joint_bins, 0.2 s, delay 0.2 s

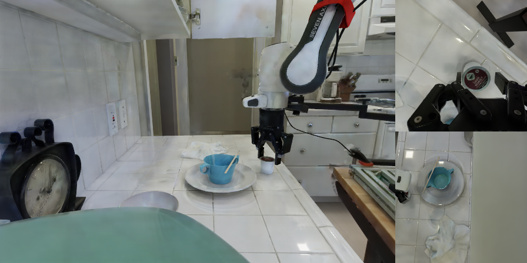R joints -15 3 -5 -159 0 163 -67, 363 -133 46, 1 -1 -100, -73 68 -1, 64. Camera 436 578 322, 21 -94 -25, -98 -21 -3

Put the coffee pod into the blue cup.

128 128 127 128 127 128 129 69
